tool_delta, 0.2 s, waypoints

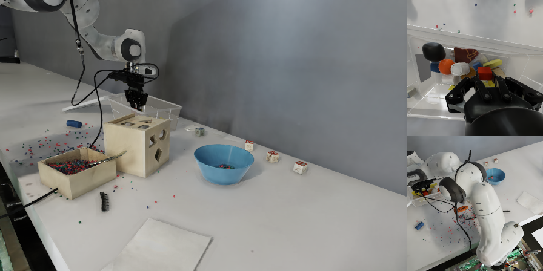R -294 296 1125, 0 100 0, -79 0 61, 39. Camera 360, 2 33 94, 100 -6 0

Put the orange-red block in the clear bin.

R500500500500500500517
